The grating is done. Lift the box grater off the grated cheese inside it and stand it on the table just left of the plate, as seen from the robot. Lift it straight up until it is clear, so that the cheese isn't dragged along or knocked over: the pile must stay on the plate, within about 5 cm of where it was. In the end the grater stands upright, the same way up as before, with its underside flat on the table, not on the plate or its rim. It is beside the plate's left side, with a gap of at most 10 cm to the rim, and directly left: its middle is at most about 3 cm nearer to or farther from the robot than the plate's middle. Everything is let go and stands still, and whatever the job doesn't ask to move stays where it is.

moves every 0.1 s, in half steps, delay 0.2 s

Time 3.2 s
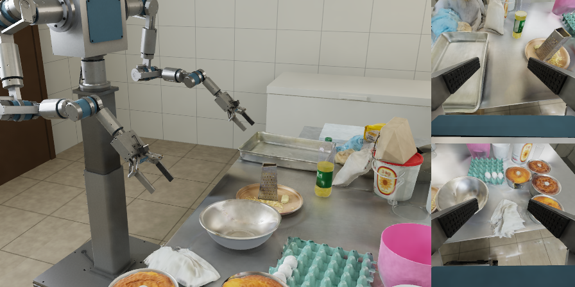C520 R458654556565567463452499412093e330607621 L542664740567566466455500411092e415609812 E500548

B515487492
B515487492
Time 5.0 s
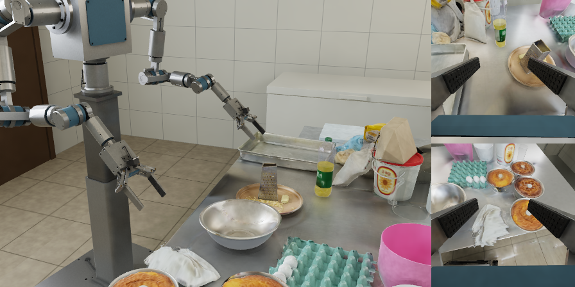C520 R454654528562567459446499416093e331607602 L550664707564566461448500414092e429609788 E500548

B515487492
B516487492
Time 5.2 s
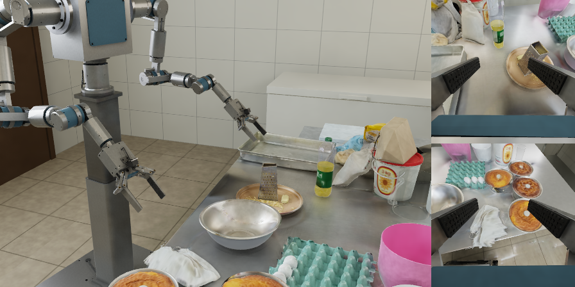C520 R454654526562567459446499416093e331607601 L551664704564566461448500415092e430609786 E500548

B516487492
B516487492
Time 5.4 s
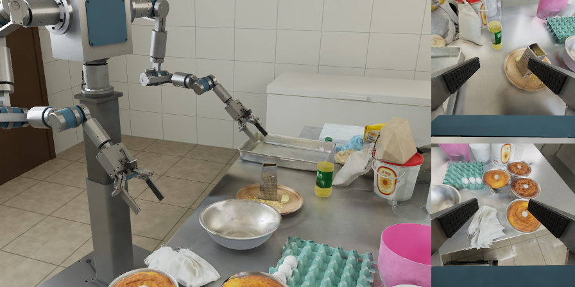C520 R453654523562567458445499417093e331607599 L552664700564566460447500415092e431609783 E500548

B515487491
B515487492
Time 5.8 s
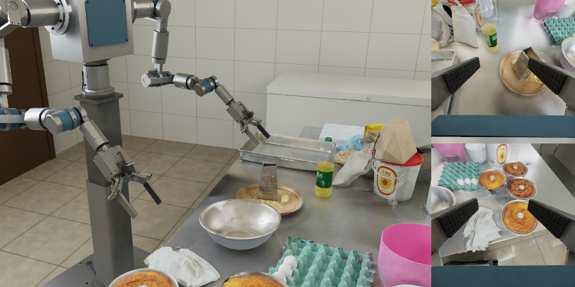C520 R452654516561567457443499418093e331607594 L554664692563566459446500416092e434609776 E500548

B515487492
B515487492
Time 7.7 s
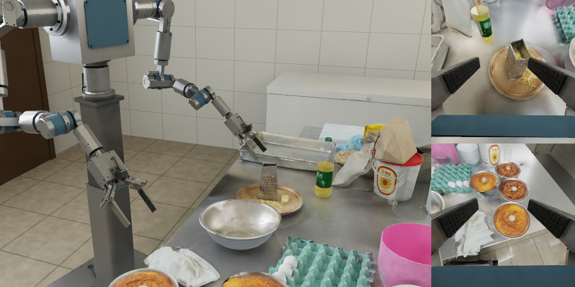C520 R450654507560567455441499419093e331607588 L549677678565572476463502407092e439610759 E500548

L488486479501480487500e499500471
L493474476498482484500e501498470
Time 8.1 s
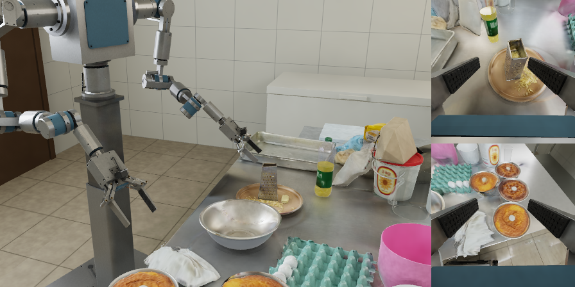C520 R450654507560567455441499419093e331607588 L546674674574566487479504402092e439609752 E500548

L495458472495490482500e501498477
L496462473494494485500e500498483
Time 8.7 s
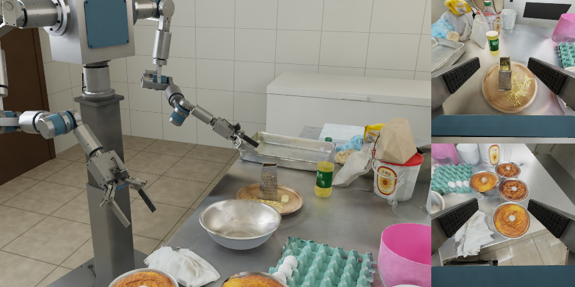C520 R450654507560567455441499419093e331607588 L544664667584553491489500401092e439609747 E500548

hold
hold
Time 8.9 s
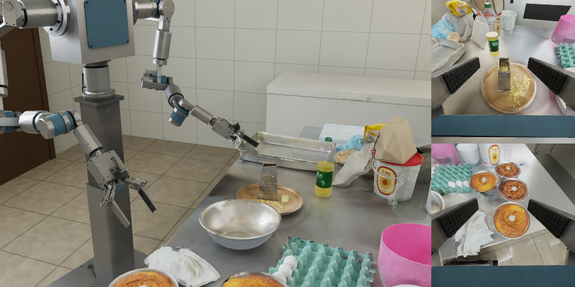C520 R450654507560567455441499419093e331607588 L544664666584553491489500401092e440609746 E500548

hold
L506510498
L512522499
L514522500
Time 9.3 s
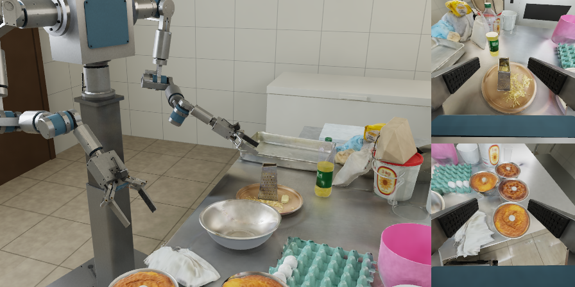C520 R450654507560567455441499419093e331607588 L545665666584553491489500401092e440609746 E500548

L516522498e536496506
L515522497500502500500e539496507
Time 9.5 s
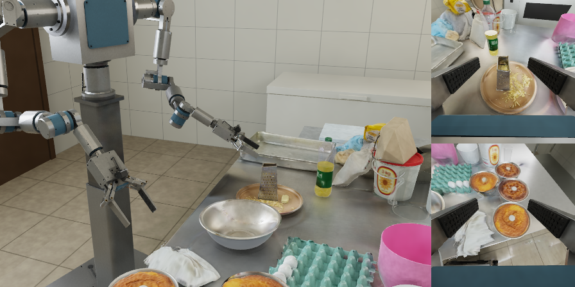C520 R450654507560567455441499419093e331607588 L546667665584553491489500401092e442608745 E500548

L516522498
L515524497
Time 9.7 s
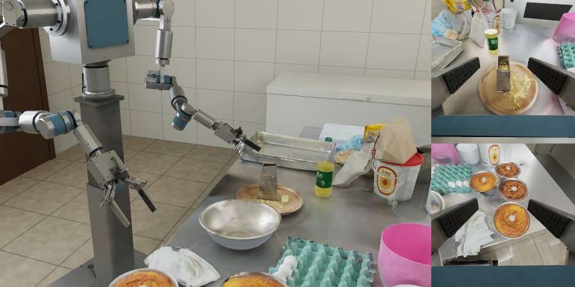C520 R450654507560567455441499419093e331607588 L548669666584553491489500401092e445608746 E500548

L515520497
L509510499
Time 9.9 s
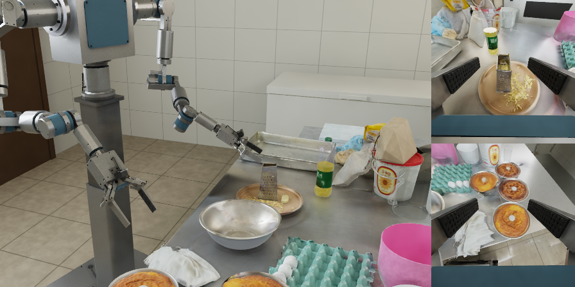C520 R450654507560567455441499419093e331607588 L549672665584553490489500401092e447608745 E500548

L507510500502502499493e522496504
L509516499502502499493e526496502
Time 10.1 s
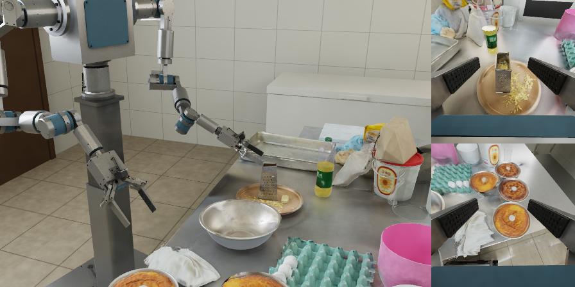C520 R450654507560567455441499419093e331607588 L550674665584553490488500401092e449607745 E500548

L512516499500500500486
L512512499500500500486
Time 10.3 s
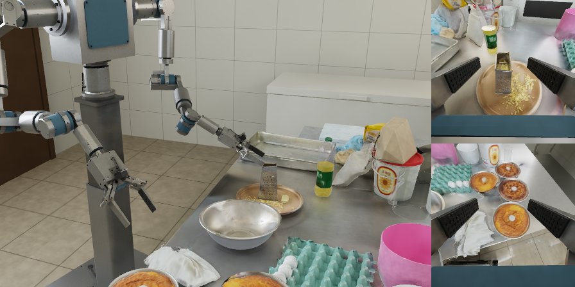C520 R450654507560567455441499419093e331607588 L551675665584553490488500401086e451607745 E500548

L509512499500500500486
L507512500500500500487
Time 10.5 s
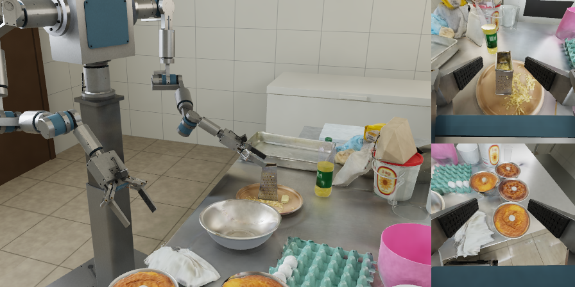C520 R450654507560567455441499419093e331607588 L552677665584553490488500401075e452606744 E500548

L506510498500502500492
L506508498
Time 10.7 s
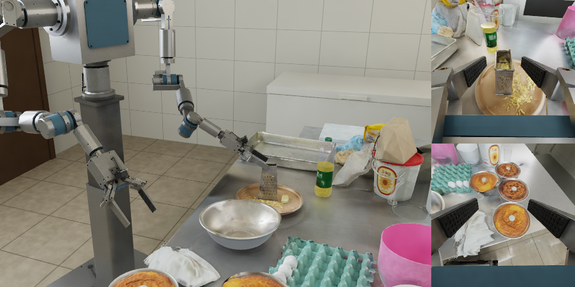C520 R450654507560567455441499419093e331607588 L553678665584553490488500401066e453606744 E500548

L504508499e518496497
L504508499e518494497
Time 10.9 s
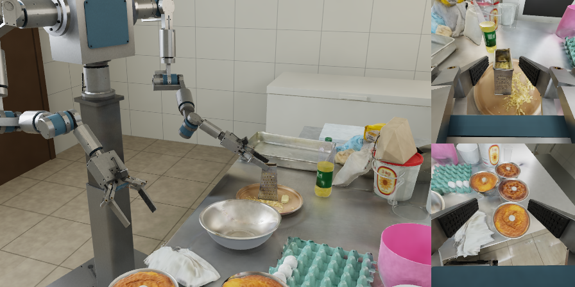C520 R450654507560567455441499419093e331607588 L553679664584553489487500401063e454606744 E500548

L506506498
L504506499
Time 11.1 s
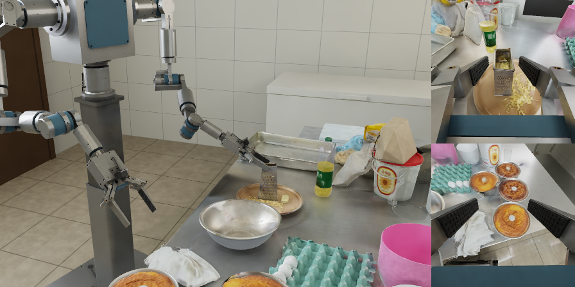C520 R450654507560567455441499419093e331607588 L554680664584553489487500401063e455605743 E500548

L504506499
L504506499
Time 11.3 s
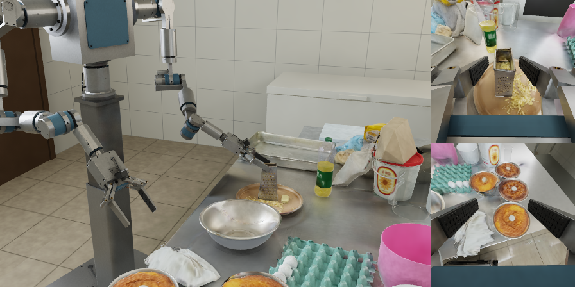C520 R450654507560567455441499419093e331607588 L555681665584553489488500401063e456605743 E500548

L504506499
L504506499
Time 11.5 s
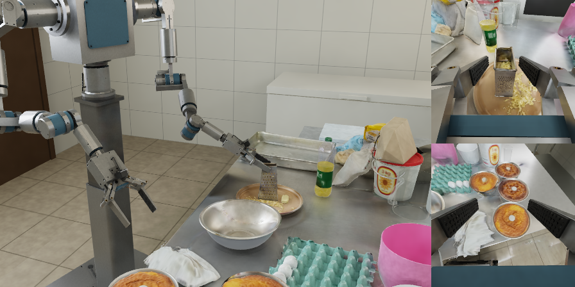C520 R450654507560567455441499419093e331607588 L555681665584553490488500401063e456605743 E500548

L504506499
L504506499
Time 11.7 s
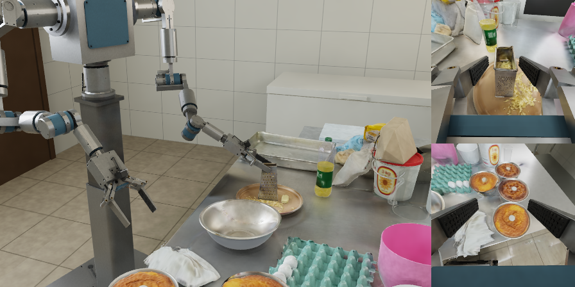C520 R450654507560567455441499419093e331607588 L556682665584553490488500401063e457605742 E500548

L504506499
L504506499e515494497
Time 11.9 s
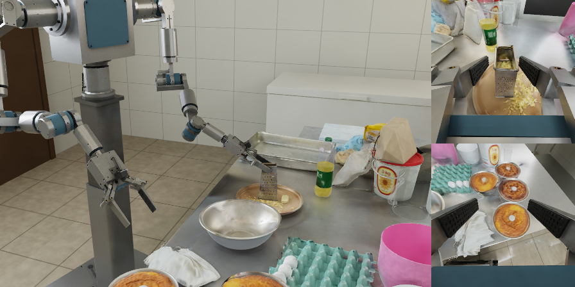C520 R450654507560567455441499419093e331607588 L556683665584553490488500401063e457604742 E500548

L502504499e516496498
L502500499502500499493
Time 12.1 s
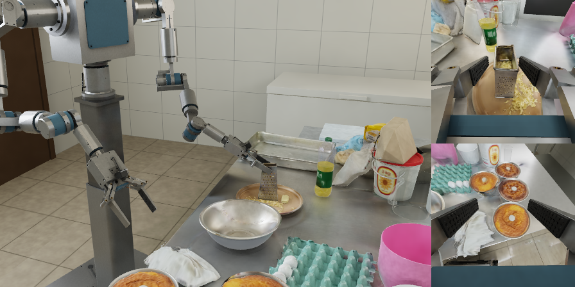C520 R450654507560567455441499419093e331607588 L556683664584553489487500401063e458604742 E500548

L500500500500500500493
L500500500500500500486
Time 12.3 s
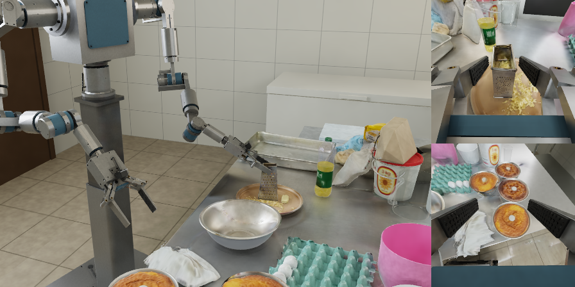C520 R450654507560567455441499419093e331607588 L557684664584553489487500401061e459604741 E500548

L500502500500500500486
L500500500500500500486
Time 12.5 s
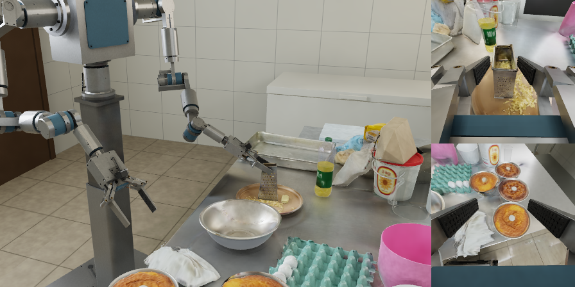C520 R450654507560567455441499419093e331607588 L557683664584553489487500401052e459604741 E500548

L501500502500500500486
L500500500500500500486
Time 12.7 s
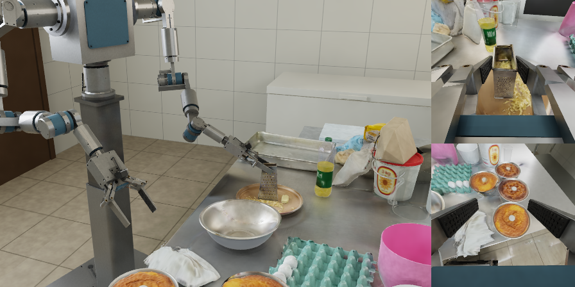C520 R450654507560567455441499419093e331607588 L557684664584553489487500401045e459604741 E500548

L499500498500500500493
L500500500500500500493
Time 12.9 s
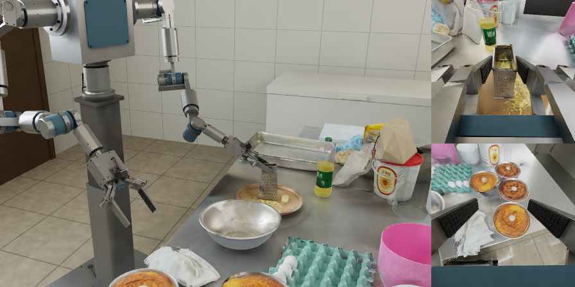C520 R450654507560567455441499419093e331607588 L557684664584553489488500401044e459604741 E500548

L501500502500500500493
hold
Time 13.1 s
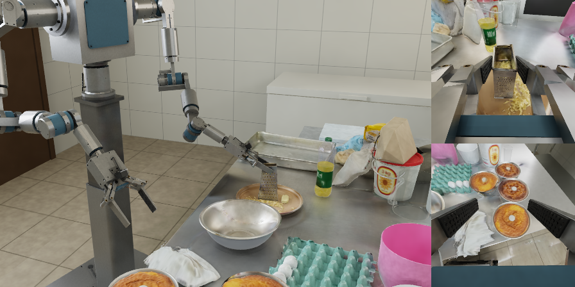C520 R450654507560567455441499419093e331607588 L557684664584553489488500401044e459604741 E500548

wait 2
L500488500
L500476500
L500474500
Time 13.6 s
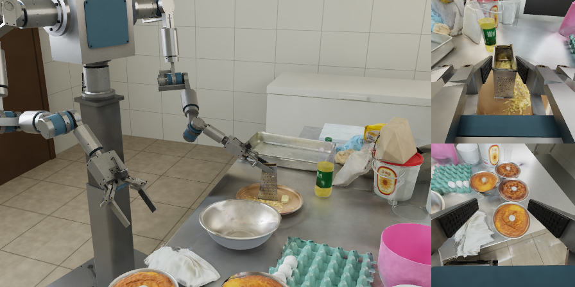C520 R450654507560567455441499419093e331607588 L556683664584553489487500401044e459604742 E500548

L498474501
L498474501
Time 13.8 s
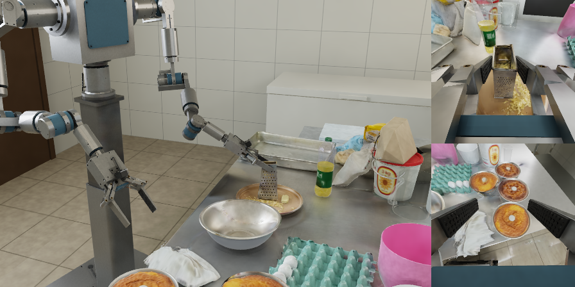C520 R450654506560567455441499419093e331607588 L556680664584553489487500401044e459604743 E500548

L500474500
L501474502
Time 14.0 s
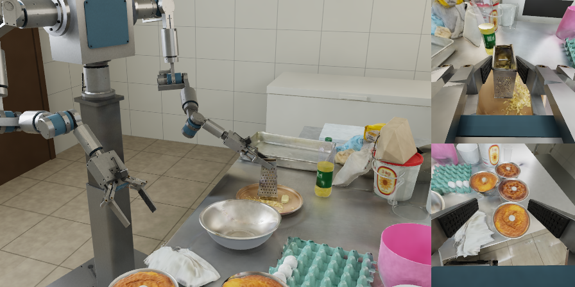C520 R450654506560567455441499419093e331607588 L556677664584553489487500401044e459605744 E500548

L501482502
L501482502
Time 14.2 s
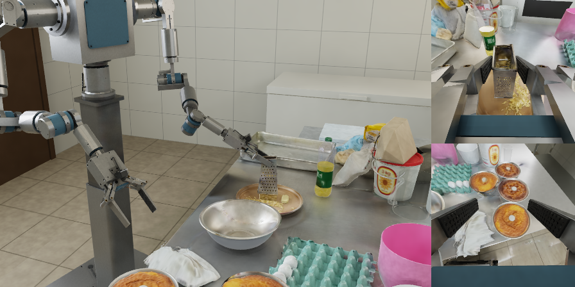C520 R450654506560567455441499419093e331607588 L556674663584553489487500401044e458605745 E500548

L500476500
L500474500
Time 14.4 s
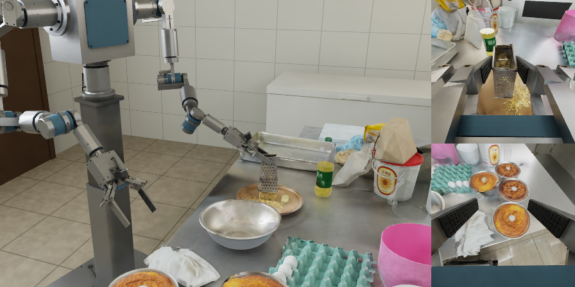C520 R450654506560567455441499419093e331607588 L556672664584553489487500401044e458605746 E500548

L500474500
L498474501
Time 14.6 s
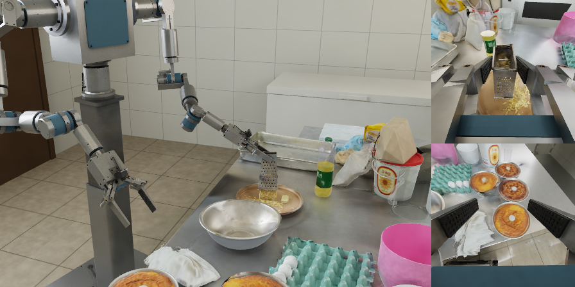C520 R450654506560567455441499419093e331607588 L556669663584553489487500401044e458605746 E500548

L501472502
L501472502
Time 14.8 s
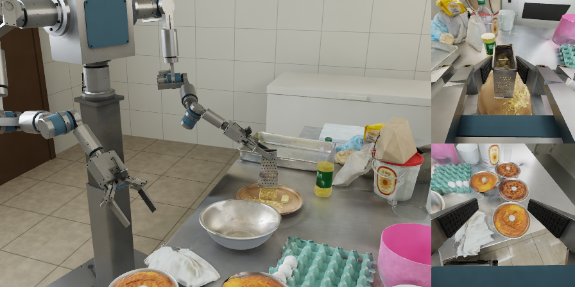C520 R450654506560567455441499419093e331607588 L556666663584553489487500401044e458605747 E500548

L500482500
L500482500
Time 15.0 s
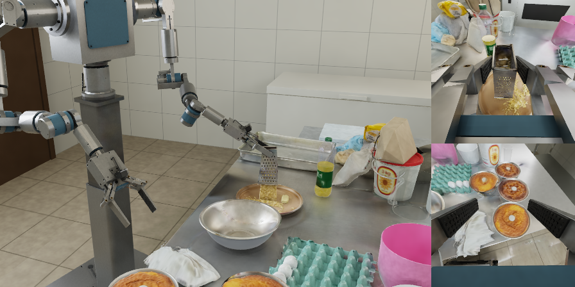C520 R450654506560567455441499419093e331607588 L556663664584553489487500401044e458605747 E500548

L500476500
L500474500
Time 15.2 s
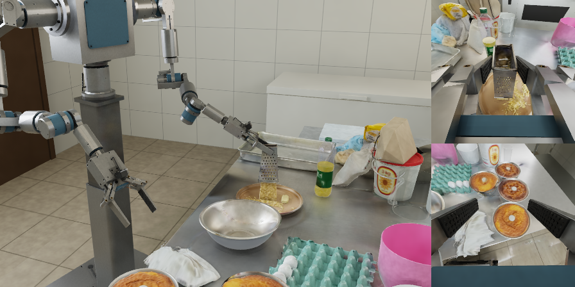C520 R450654506560567455441499419093e331607588 L556661664584553489487500401044e458605748 E500548

L500474500
L500474500
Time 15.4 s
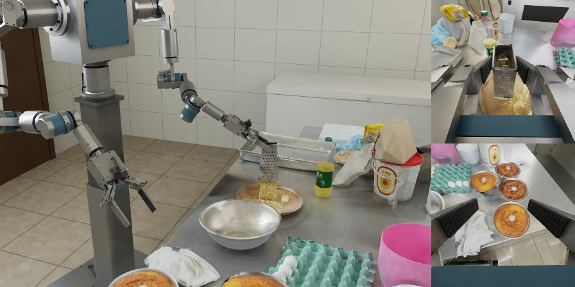C520 R450654506560567455441499419093e331607588 L556658664584553489487500401044e458605748 E500548

L500472500
L500472500
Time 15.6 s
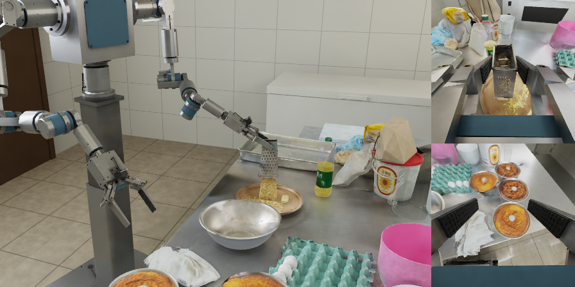C520 R450654506560567455441499419093e331607588 L556655664584553489487500401044e458605748 E500548

L500482500
L501494502
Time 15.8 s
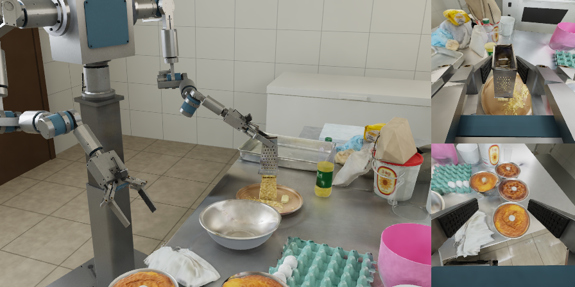C520 R450654506560567455441499419093e331607588 L556652664584553489487500401044e458605748 E500548

hold
hold
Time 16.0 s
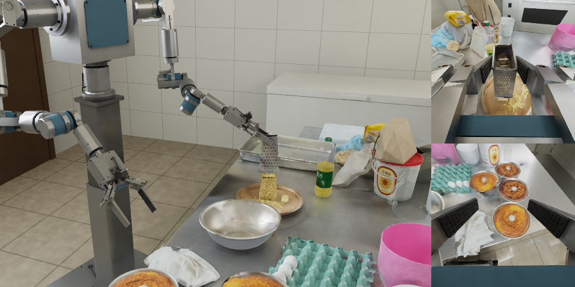C520 R450654506560567455441499419093e331607588 L556652664584553489487500401044e458605748 E500548

hold
L507500510500502500490
L512500521500504500490
L513500522500506500490
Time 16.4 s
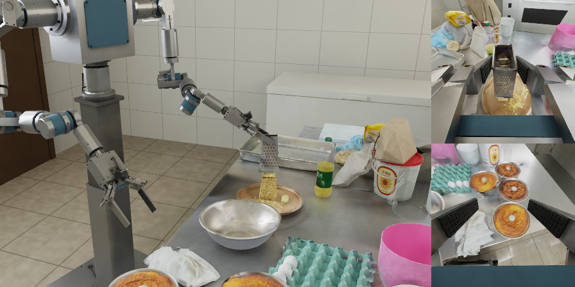C520 R450654506560567455441499419093e331607588 L557651665584553489487500401044e459605750 E500548

L513500522500506500490
L515500524500506500490
